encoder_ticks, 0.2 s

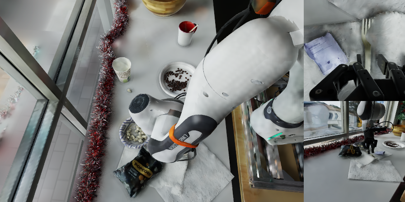R joints 30 30 -15 -133 30 141 7, 391 118 29, -35 9 -93, 30 95 -2, 37. Camera 451 331 851, 4 -46 -89, -100 -9 0
2384,2395,1875,530,2386,3657,2132,37

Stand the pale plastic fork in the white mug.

2370,2413,1886,538,2398,3678,2103,36
